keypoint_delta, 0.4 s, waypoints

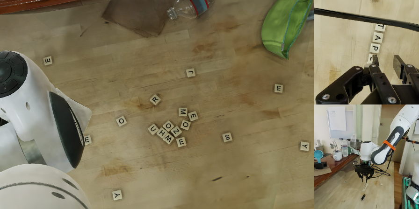R -197 826 182, 0 100 0, -37 0 93, 30. Camera 893, 0 96 28, 100 0 0

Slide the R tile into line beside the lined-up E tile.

R657502573513499500485500494
